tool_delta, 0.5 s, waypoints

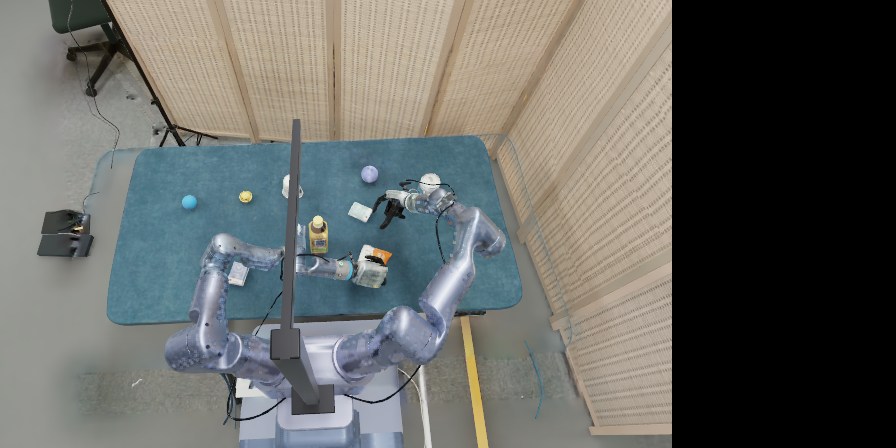R 144 1175 626, -82 44 -37, -18 42 89, 81, tips -39 83 125, -48 150 131, -50 72 89, -62 74 75, -78 69 66. L 114 1257 482, 10 81 58, 92 15 -37, 89, tips -19 68 137, -8 144 154, 16 64 116, 31 67 102, 47 63 92. Camera 1322, 0 89 46, 100 0 0

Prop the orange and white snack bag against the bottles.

R500500500500500500505t500501500i500499500 L521454488516529559455t500499500i500500500
